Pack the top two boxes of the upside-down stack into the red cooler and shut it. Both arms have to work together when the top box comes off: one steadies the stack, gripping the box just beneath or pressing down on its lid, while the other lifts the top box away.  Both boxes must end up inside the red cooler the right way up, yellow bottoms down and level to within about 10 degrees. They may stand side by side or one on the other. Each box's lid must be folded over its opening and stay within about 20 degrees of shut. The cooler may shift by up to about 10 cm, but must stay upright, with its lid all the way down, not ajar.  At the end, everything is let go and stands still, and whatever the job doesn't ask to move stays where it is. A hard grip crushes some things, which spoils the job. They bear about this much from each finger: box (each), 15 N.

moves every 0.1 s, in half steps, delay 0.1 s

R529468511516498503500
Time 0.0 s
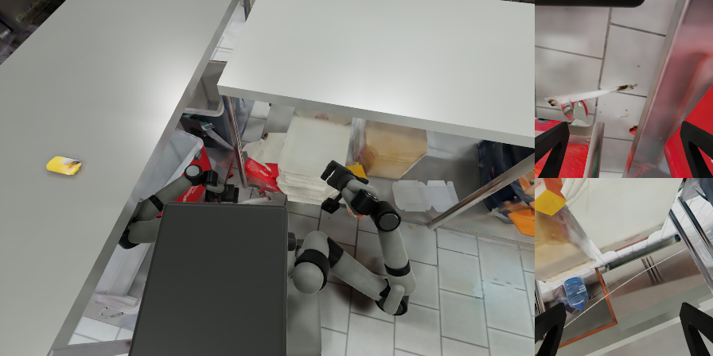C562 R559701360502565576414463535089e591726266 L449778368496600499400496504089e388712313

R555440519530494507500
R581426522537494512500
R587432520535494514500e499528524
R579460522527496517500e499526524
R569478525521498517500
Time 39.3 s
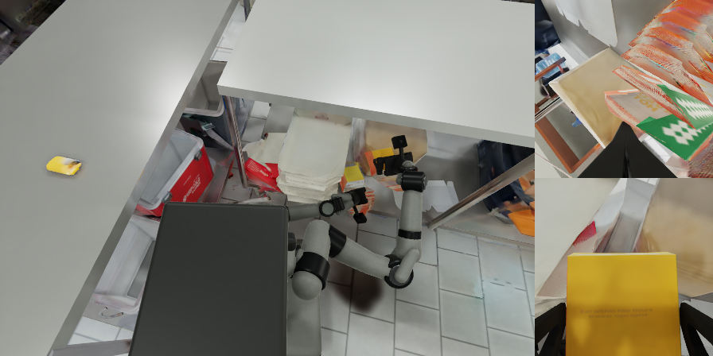C562 R614735392486569572598500519087e597727284 L605783377567557547431572511000e485741335

R504492496
R504494498
hold
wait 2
L500492500500498498500e498500500
L498476504500498492500e492500506
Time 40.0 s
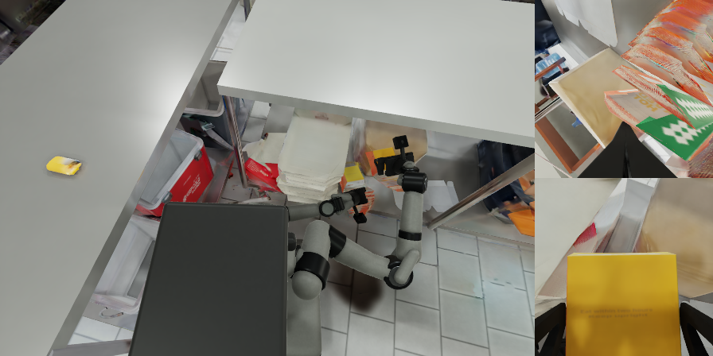C562 R614734392486568572598500519087e597727284 L605782377567557547431572511000e485741335

L496452506499496486500e483496513
L490432510499494478500e473492521
L486412507499494474500e463488528
L480404499497496472500e456484532
L472400491495498472500e450478534
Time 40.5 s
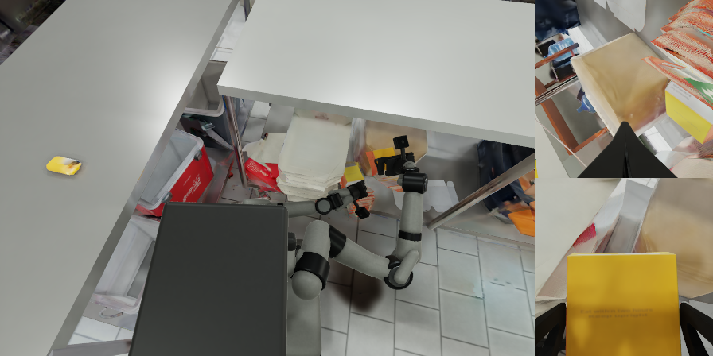C562 R614734392486567573598500519087e597727284 L603767379573547549443582505000e479740339

L463402484491498472500e444472537
L455410476489500475500e442466537
L450418468487500479500e442460537
L448430464487500485500e444456533
L450440460487502489500e449456529
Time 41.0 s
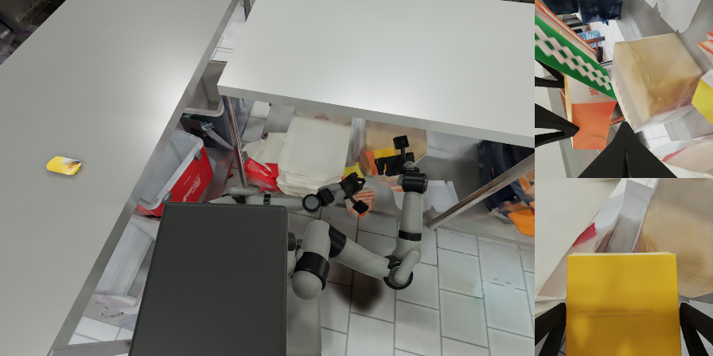C562 R614734392486567573598500519087e597727284 L593743373582535546464593494000e466733347

L452454462488502493500e453456524
L456468466488502497500e461460518
L467480474492502498500e471468513
L479490483e482480507
L492500492e494490502
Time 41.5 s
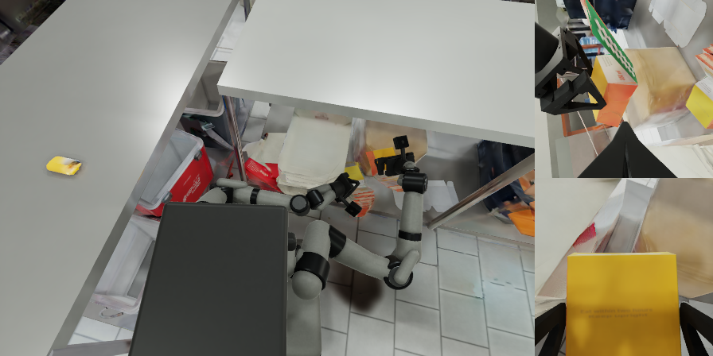C562 R614734392486567573598500519087e597727284 L583732365584534541469594485000e456725352

L498504496
L500504496
L500504498
L500504496
hold
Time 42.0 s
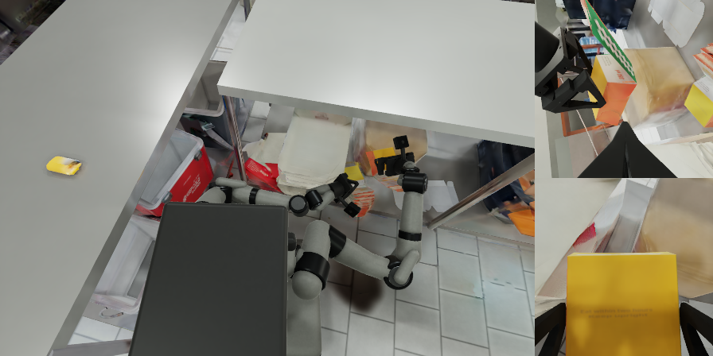C562 R614734392486567573598500519087e597727284 L582732365584535541469594485000e456724352

hold
hold
hold
L512502503
L522504507
L530504509
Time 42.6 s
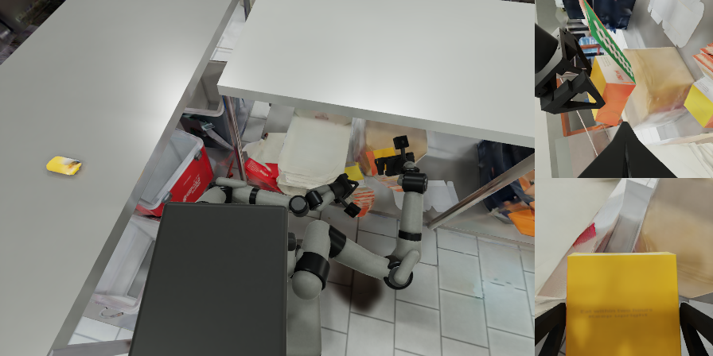C562 R614734392486567573598500519087e597727284 L583733365584535541468594485000e456724352

L532500506
L532498506
L532496508
L533496510
L528498509
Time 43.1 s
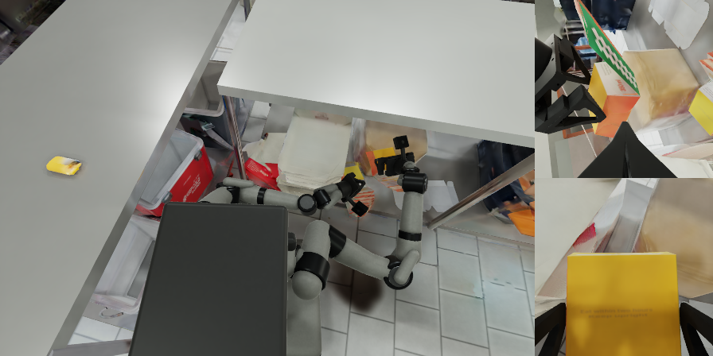C562 R614734392486567573598500519087e597727284 L590734367584535541468594486000e463724352

L528498509
L530498509498498498500
L532498508
L532496508
L532498508
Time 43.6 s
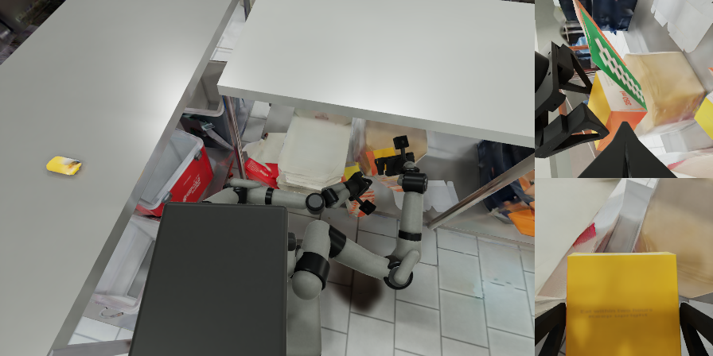C562 R614734392486567573598500519087e597727284 L597735368584535542468594485000e470724351

L533498510
L532496508
L528496507
R498496498504498502500 L524502497496500496500
R498494496506496504500 L521508489494500496500
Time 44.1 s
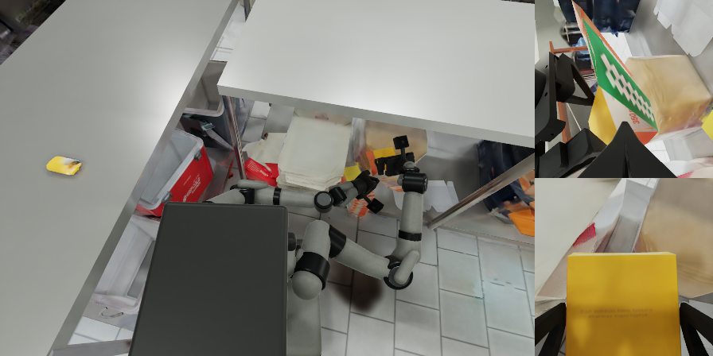C562 R614733392486567573598500519087e597727284 L604735370584535542468594485000e476724349

R496494494506496504500 L521512483492500496500
R494496494506496504500 L521514479494502496500
R496492494508496504500 L521514477494502496500
R492492494506494504500e497504486 L521516481494500496500
R494496496504496502500e499498488 L515510485
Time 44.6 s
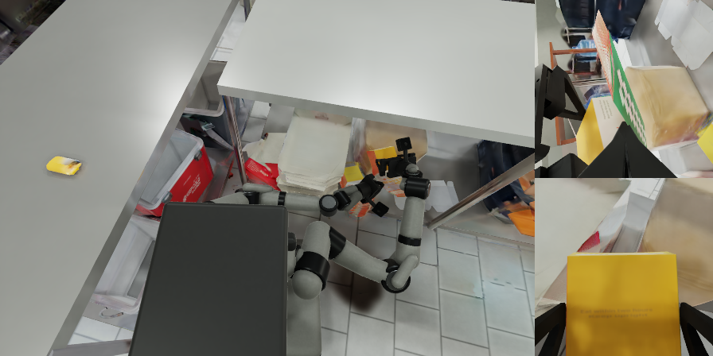C562 R614731390483562577598501521087e596730281 L608738366585534540471594481000e480726346

R492496494504494504500 L508514490494500496500
R494492494508494504500 L504522492492500494500
R494486492510494506500 L500536492492500494500
R492488490510494506500 L500536490492500496500
R492490490510492506500 L500534490492500494500
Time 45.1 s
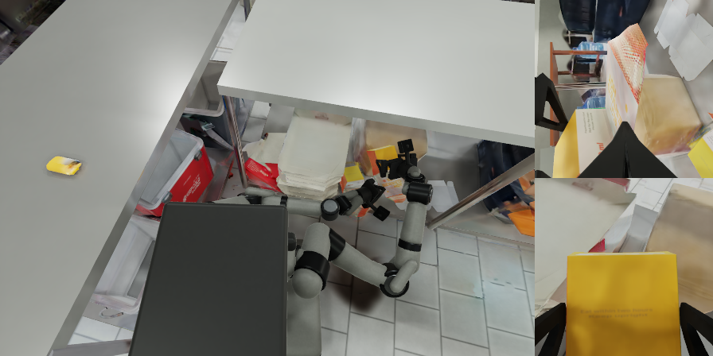C562 R613729389479556580597501525087e595731278 L610742363587532539476594476000e481730344

R490488492510492506500 L500536492492500494500
R492492494506494504500 L500530494492500498500
R492492494506496504500 L494528504492500498500
R490490494508494506500 L493524512494500496500
R490488492510492506500 L487532519492498496500
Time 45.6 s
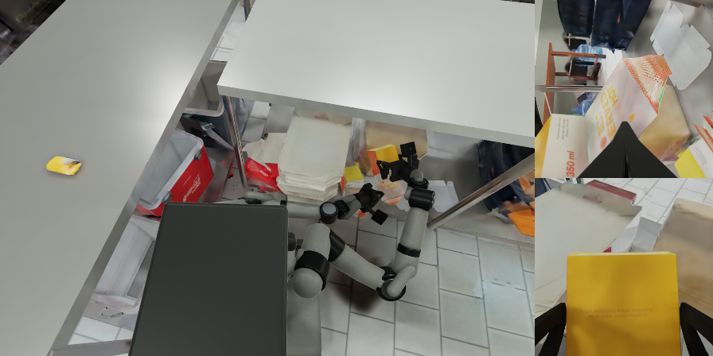C562 R612726387474549583596502529087e593734276 L610747361588530536479594472000e481734342

R490490492510492506500 L487532525492496496500
R492488492508494506500 L489530523492498494500
R492488490508494506500 L489530523492500496500
R492488492510494506500 L487528523492498496500
R492490492508494506500 L485518527492498496500
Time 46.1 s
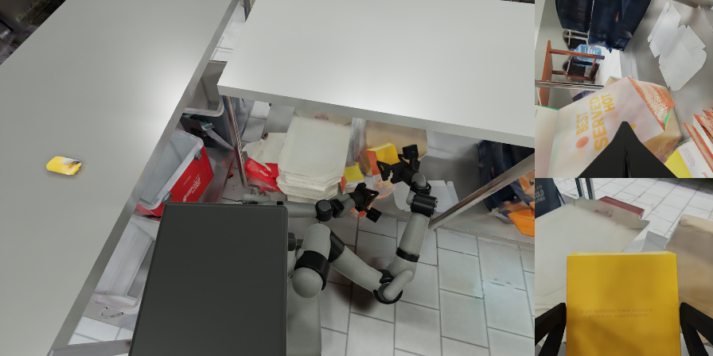C562 R611723385468541585594502534087e591737274 L607753365589529535483593467000e478737341

R492492494506494506500 L483512529492498496500
R492490494508494504500 L482506535494498496500
R492488494508494504500 L483504529494500496500
R494490492508494504500 L483498527494500494500
R492490492508494506500 L483498529494498494500
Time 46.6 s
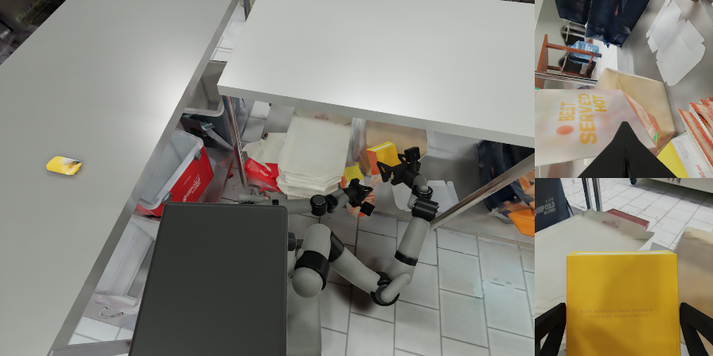C562 R610721384464535586593502538087e589739273 L604756371590529534486591461000e474739342

R494490492508494506500 L483500531494498496500
R494492494506494504500 L485500527
R496490494506494504500 L485492523496500496500
R496490494506496504500 L485486521496500496500
R496492494506496506500 L483482525496500496500
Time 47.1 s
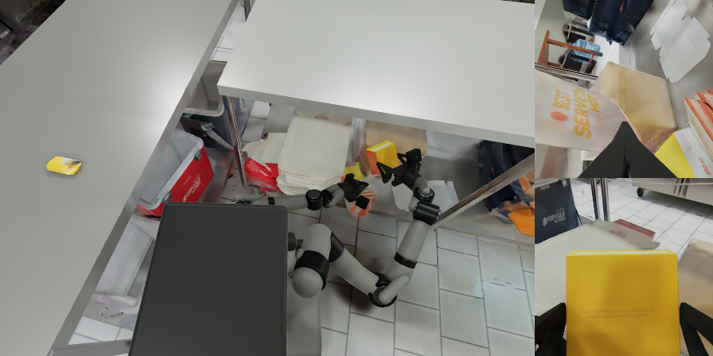C562 R609719383460529587591502542087e588741272 L600755377590527533489590457000e471740342

R494492494506496504500 L483482527496500496500
R494492494506494504500 L483484527496500496500
R494490494506494504500 L483486525494500498500
R494490494508494506500 L483486523494500498500
R494490494506496506500 L485490521
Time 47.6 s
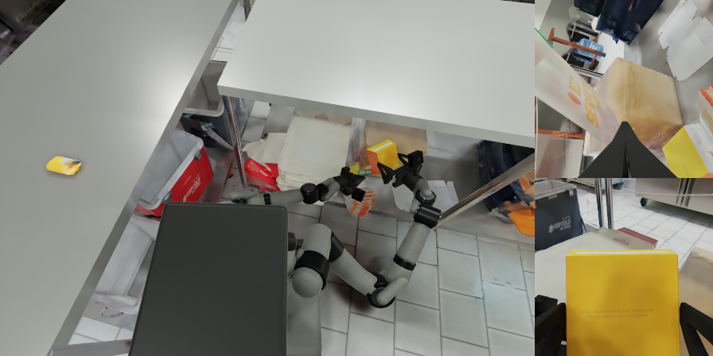C562 R608717382457524587590501544087e587742272 L596751382591525532493588454000e468739344

R494492494506496506500 L487486519496500498500
R492492494506494504500 L485482519
R492490494506494504500 L485476521496500498500
R492492496506494504500 L485476519496500496500
R492490494506494504500 L485476517496500496500
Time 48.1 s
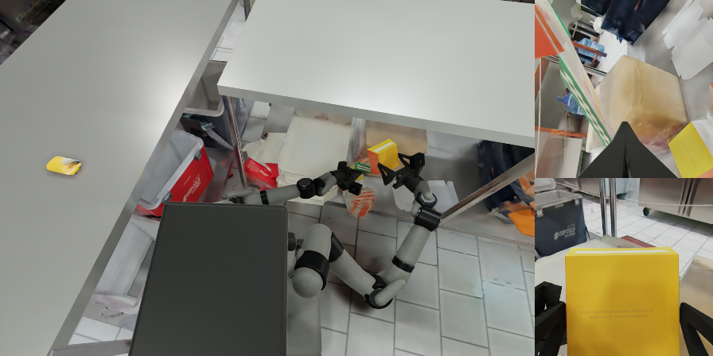C562 R608716380455519587589501546087e586744271 L593746385592523532495587451000e465739345

R494490494506494506500 L485476517496500498500
R494490494506494506500 L485476517496500498500
R494490496506494504500 L487478515
R488494497508494504500 L483484515490500500500
R484498497510494504500 L477488517484500501500
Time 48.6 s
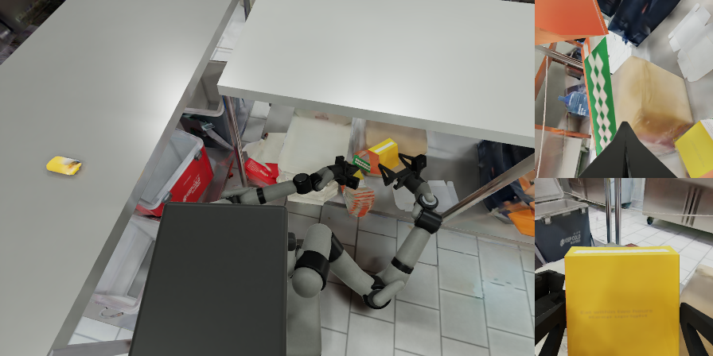C562 R607714379452513587587500549087e585745271 L590741388593522530496585448000e462738346

R482504495512494503500 L473486517482498501500
R478502495512492501500 L471490517484498503500
R484502497506494502500 L481494511490500502500
R484508499506494502500 L481504513488498503500
R478510501508494500500 L477514513482498505500
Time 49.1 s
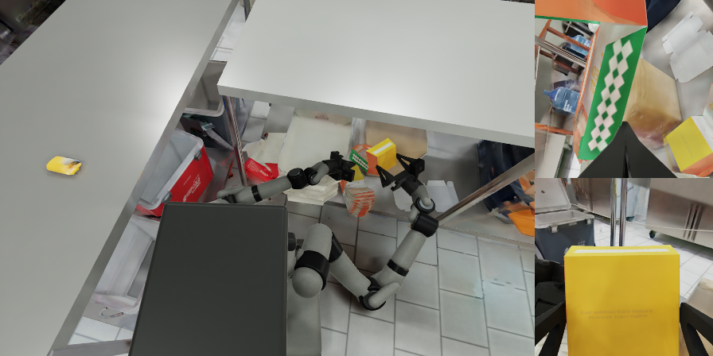C562 R605714378449505586586496551087e582748270 L585738390592527527496578438000e458739346

R474516499510494502500 L473514515478500507500
R478514499508496502500 L475516515480500507500
R480514499508496500500 L475514513480498505500
R480512499510498500500 L475514511480498505500
R478514499510496500500 L473514513478500505500
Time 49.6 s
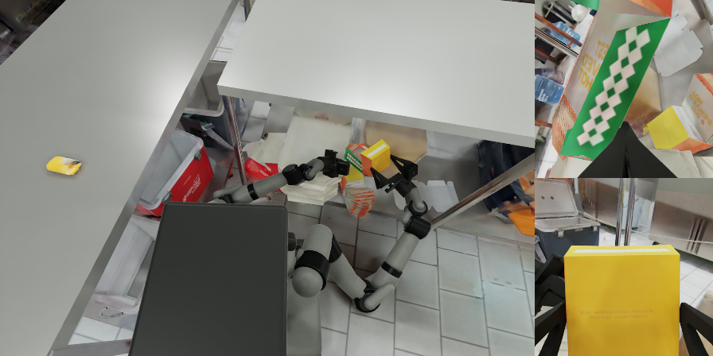C562 R600716378446498584584491553087e578752269 L580741393591535523493567426000e456739347

R480516501508498500500 L475516511480500505500
R482514501508498500500 L475514515480498505500
R478512499510496500500 L475512513478498505500
R480516499510496500500 L471508517476498505500
R482514499508498500500 L477506513482500505500
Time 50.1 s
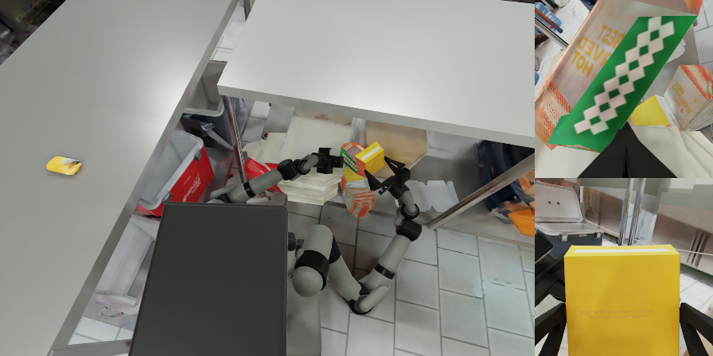C562 R596719378445492583583486554087e574755268 L574744396589543517491553416000e453739347

R480512499508496500500 L477504513482500505500
R476512499510496500500 L475500515480500505500
R474516501510496500500 L471496521478500507500
R480512499508496500500 L479496515484500505500
R480512499506496500500 L479494517484498505500
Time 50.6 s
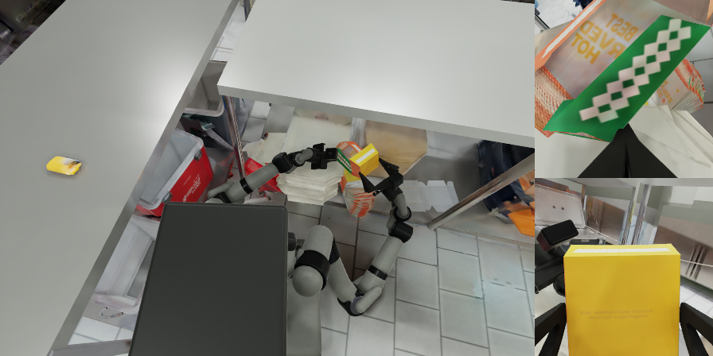C562 R592722377443485581582480554087e570758267 L569745398587549509488537408000e452738348

R474514499508494500500 L473498519480498505500
R472516499510494500500 L469494524478498505500
R476514497508494500500 L475498521482498505500
R474512497508494498500 L475498519482498507500
R472514497508494498500 L473498519480498507500
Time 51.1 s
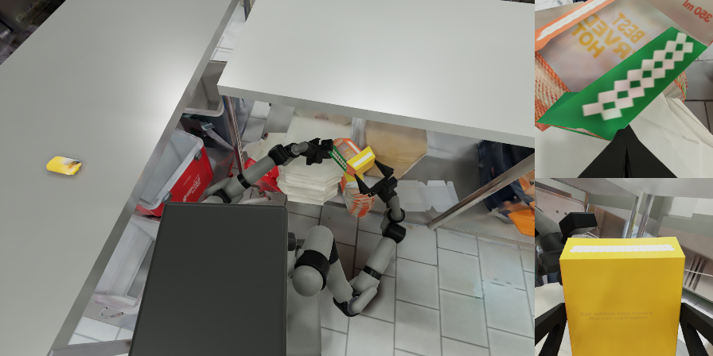C562 R588725377442480579581475553087e567760266 L563745401584554500487521403000e451735350

R470516497510492500500 L469494524480498505500
R476514497508492500500 L475494521484498505500
R476516497508494500500 L477494515482498505540
R476516497508494498500 L473492515480498505540
R474518497508494500500 L471488519480498505540
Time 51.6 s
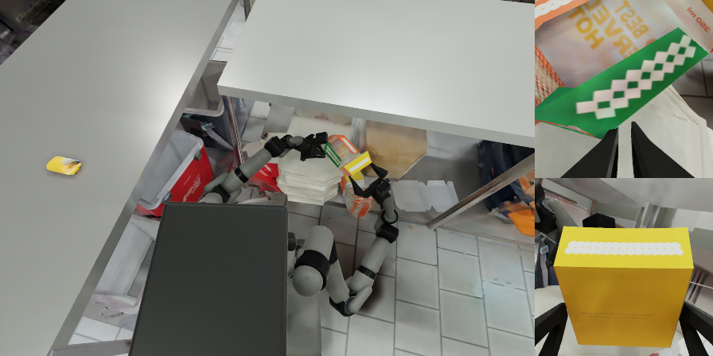C562 R583727377440474576580469552087e564762267 L557745403581558491486503401020e451731352

R476514497506492500500 L475490523486496505530
R482512499508496500500 L478494509482500505517
R478512499510496498500 L474494507476500505507
R500500500500500500500 L500500500500500500500
R500500500500500500500 L500500500500500500500
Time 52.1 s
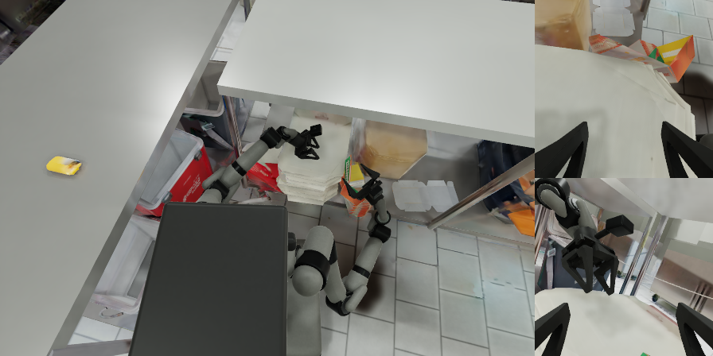C562 R578731377437470572577465553083e561764267 L551744407579560484489488401058e451727354

L502504492
R490504502 L492504502494500500500
L494500506
L496500504
L496500504
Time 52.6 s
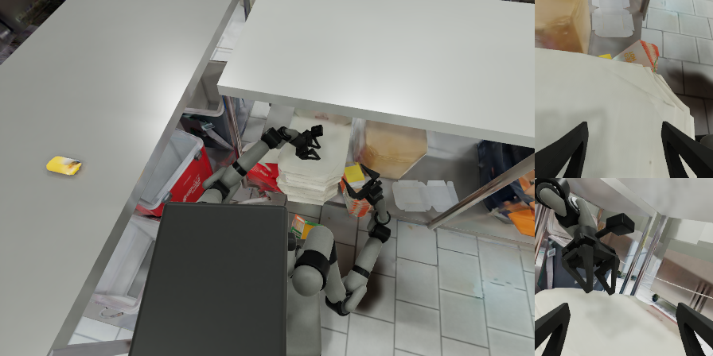C562 R578731377437470572577465553083e561764267 L552744406578560484488489401058e451727354

L496500504
L496500502
hold
hold
hold
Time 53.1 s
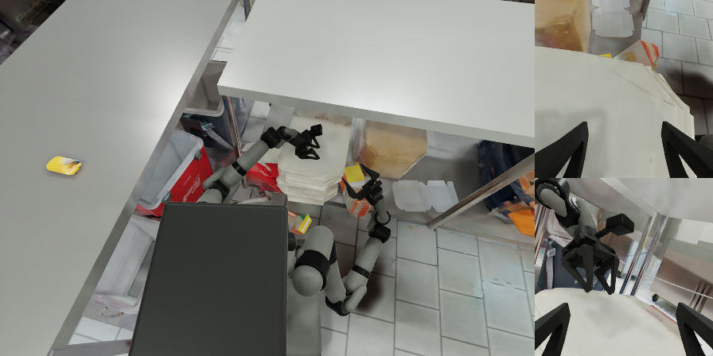C562 R578731377437470572577465553083e561764267 L552744406579560483488488401058e451727354

hold
R494500502500498500500e504498502
R476498507500492498500e514494501
R451498514502482494500e530486503
R421500520502472492500e546478506
R399500517502464492500e559470509
R384504510500460492500e567462513
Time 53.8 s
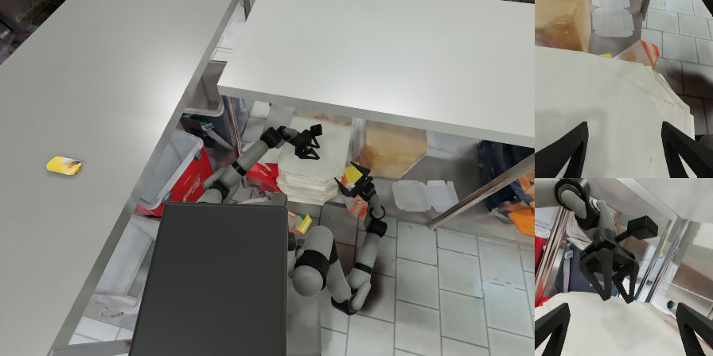C562 R567732379427472562568462563083e567761268 L551744406579560483488488401058e451727354

R374514500498456492500e573452516
R369524484494452492500e577444522
R370532468490450494500e577434528
R380538452488452497500e574428534
R391546437484454497500e570422539
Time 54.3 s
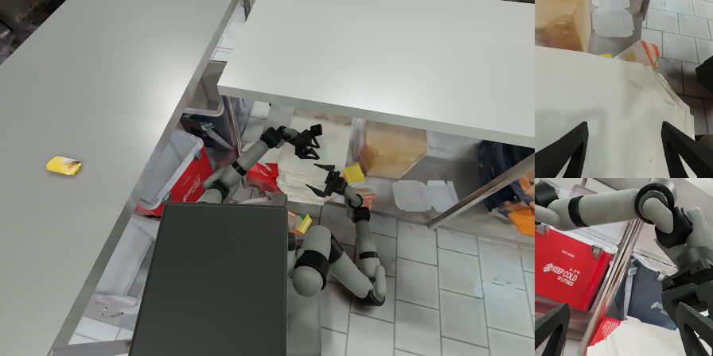C562 R536737375407478529536463586083e584749272 L551744406579559483488488401058e451727354

R408548426478456499500e562416543
R426548422474460499500e554414545
R444546419474466497500e546414546
R462540420474474497500e536416546
R476534425472478497500e528420545
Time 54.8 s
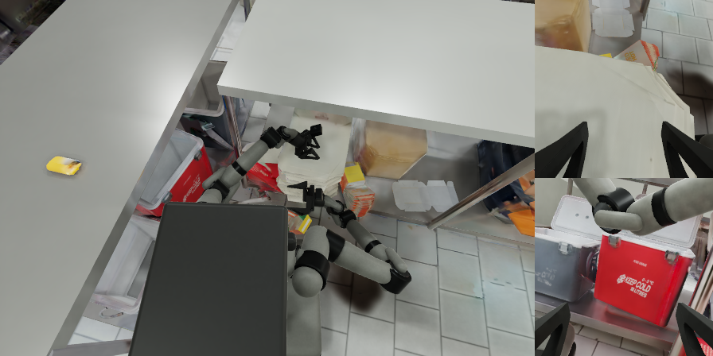C562 R516749356402481500504481598083e597729282 L551744406579560483488488401058e451727354

R485532433472484497500e520428543
R493528440474488497500e512438537
R500518454480492497500e508448532
R503510470488494497500e505462524
R503504486496496496500e503476516
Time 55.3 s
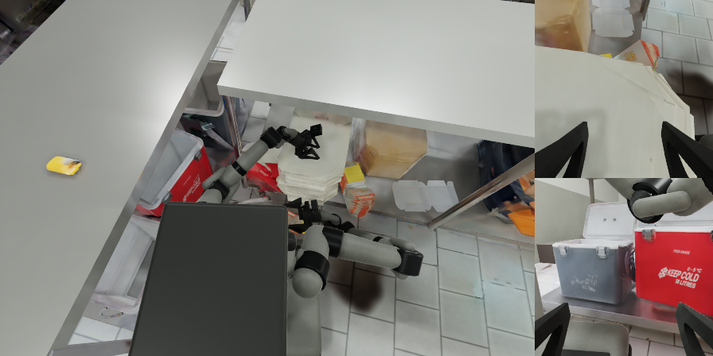C562 R513756341402481492492502600083e602714291 L551744406579560483488488401058e451727354

R500504492e500490506
R500504496
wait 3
Re500498500
R498504504496502498500e500498500
R496512510492504494500e500498500
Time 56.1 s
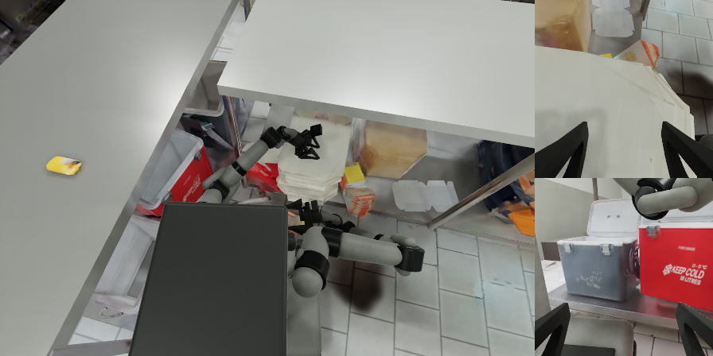C562 R514756340402482491491503600083e602712292 L551744406579560483488488401058e451727354

R495520516488504491500e500498498
R495524520487504487500e500498498
R493528522485506485500e500498498
R493534526483508481500e498498498
R491540526481506479500e498500498
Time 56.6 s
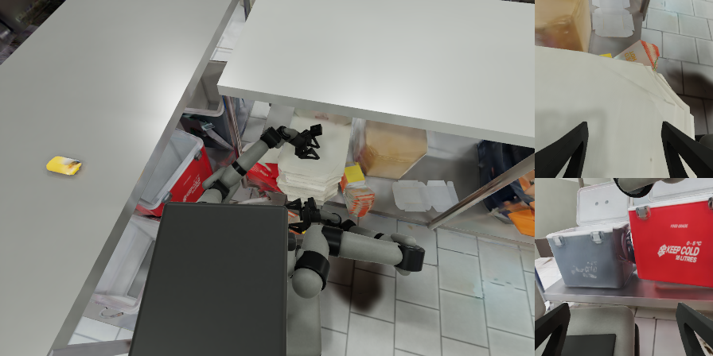C562 R513763344400492497496516599083e602711293 L551744406579560483488488401058e451727354

R491544526481506477500e496502498
R491546526481506473500e496500502
R491550520479506471500e494498506
R493550522480506469500e494500510
R497554524484504465500e495502512
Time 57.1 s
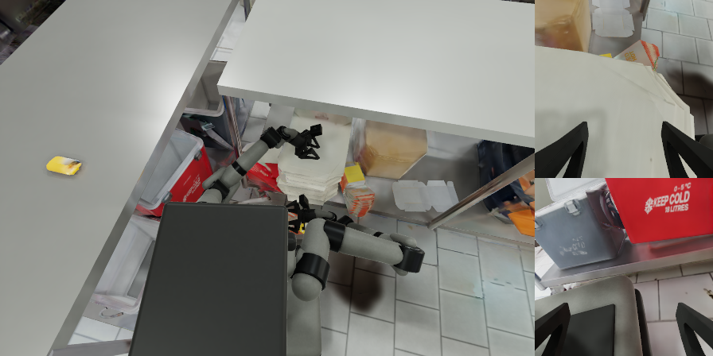C562 R510775347401514502507537593083e601712293 L551744406579560483488488401058e451727354

R497556516484502463500e493504516
R498560508482500461500e493504518
R504558504484500459500e493502520
R510554504488498457500e491500524
R516552495490494454500e491500526
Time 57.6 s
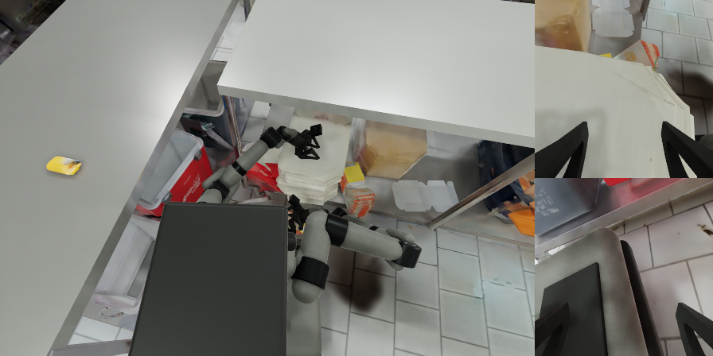C562 R510791348412547498523547585083e600712296 L551744406579560483488488401058e451727354

R522550495492492452500e489498529
R530544495494492450500e489496531
R540538494497490448500e489494531
R548530498501488448500e489490531
R556524499504488450500e488488533
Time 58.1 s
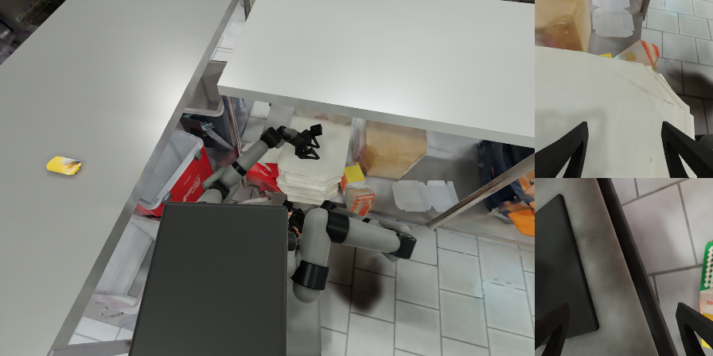C562 R518803343440579487536542583083e597711303 L551744406579560483488488401058e451727354

R560516503504486450500e487486531
R567510509506486450500e487486531
R565502513510486453500e487486529
R563496513510488455500e487484527
R561490515510488459500e489484525
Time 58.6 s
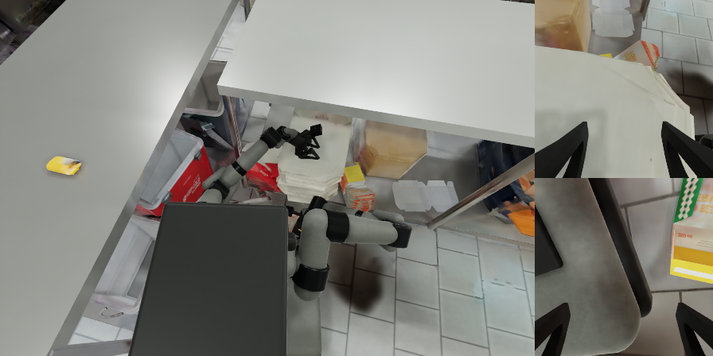C562 R534807341479597485541523588083e595707309 L551744406579560483488488401058e451727354

R555486519510488463500e489486523
R549484520509490470500e491488518
R539486516507492474500e493490514
R531488515507494480500e495492512
R519492511505496488500e496494506
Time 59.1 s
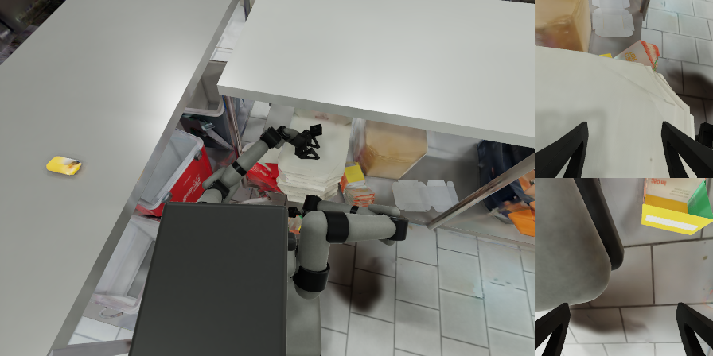C562 R545804344506599489538508592083e593704313 L551744406579560483488488401058e451727354

R510496508504498494500e498496502
R506498506
R504500504
R502500504
R502500502
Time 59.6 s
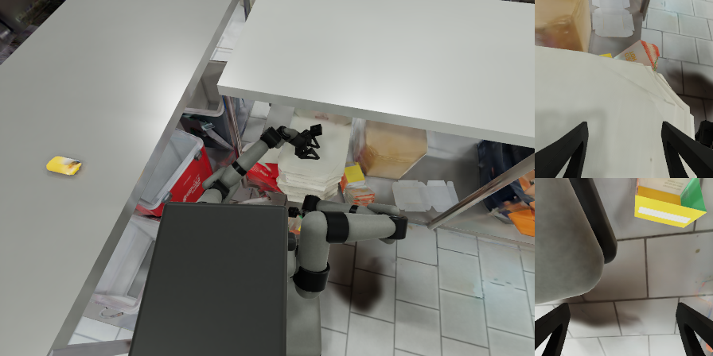C562 R547803345509599491537505593083e592704314 L551744406579560483488488401058e451727354

hold
hold
hold
R482522509498500498495
R463544514498500494495
R452544510496500496494
